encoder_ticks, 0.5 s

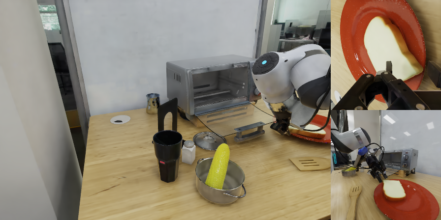R joints -4 17 -10 -133 -59 132 50, 446 -238 49, -17 -64 -75, 22 71 -67, 56. Camera 308 528 407, 66 -63 -41, -70 -72 -3
2005,2239,1936,532,1381,3554,2621,56

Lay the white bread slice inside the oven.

1951,2165,1911,544,1541,3571,2542,56
